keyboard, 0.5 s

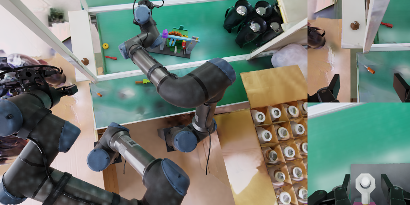R 16 850 645, 6 87 48, 99 0 -13, 47. L -331 616 151, -6 88 47, 99 -2 17, 78. Camera 994, 8 99 15, 100 -8 0

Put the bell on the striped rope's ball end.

R> a5 r26 s16 q1 L> x1
